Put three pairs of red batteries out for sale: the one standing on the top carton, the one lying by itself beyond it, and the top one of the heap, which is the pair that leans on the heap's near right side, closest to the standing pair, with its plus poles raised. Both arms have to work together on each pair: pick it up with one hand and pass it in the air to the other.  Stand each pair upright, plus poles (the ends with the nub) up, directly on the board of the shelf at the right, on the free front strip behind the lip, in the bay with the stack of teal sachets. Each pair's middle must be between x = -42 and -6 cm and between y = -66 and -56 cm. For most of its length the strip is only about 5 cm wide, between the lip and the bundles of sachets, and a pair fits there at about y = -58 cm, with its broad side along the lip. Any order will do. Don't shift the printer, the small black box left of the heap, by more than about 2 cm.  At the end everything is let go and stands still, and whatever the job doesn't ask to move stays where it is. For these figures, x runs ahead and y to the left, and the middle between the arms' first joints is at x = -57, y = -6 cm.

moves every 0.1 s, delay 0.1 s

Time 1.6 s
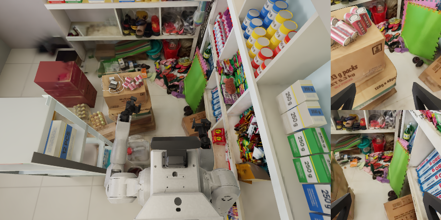C566 R569801371500535594600500500089e565794211 L443808411526557578593506465071e423797261

L498501531496508502500e476485540
L498506538494509503500
L490492530498504503500
L488490531498504502491
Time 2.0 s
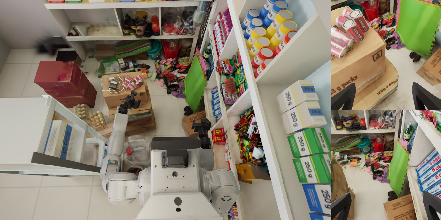C566 R569801371500535594600500500089e565794211 L442809422532562571590505456071e416792275

L496499533496507502491
L496506539494509503500
L492493530498505503500
L489490532499504503500
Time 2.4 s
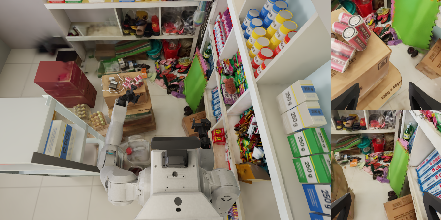C566 R569801371500535594600500500089e565794211 L442811432537567564585503448061e413786289

L492496535497507503500
L493504536495507503500
L493494530498505502500e497477536
L492490528499504502491
